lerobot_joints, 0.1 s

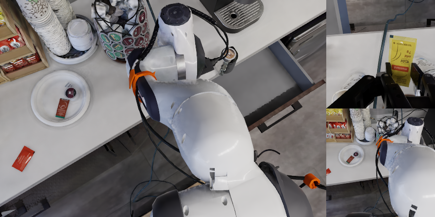R joints 3 0 -24 -134 -1 133 -18, 467 -183 184, -2 -1 -100, 5 100 -1, 35. Camera 163 25 1086, 23 -13 -96, -49 -87 0
{"j1.pos": 2.8, "j2.pos": -0.4, "j3.pos": -24.1, "j4.pos": -133.7, "j5.pos": -1.0, "j6.pos": 133.4, "j7.pos": -17.9, "grip.pos": 39}

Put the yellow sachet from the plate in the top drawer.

{"j1.pos": 0.6, "j2.pos": -2.7, "j3.pos": -26.2, "j4.pos": -135.9, "j5.pos": -1.8, "j6.pos": 134.0, "j7.pos": -22.1, "grip.pos": 0}
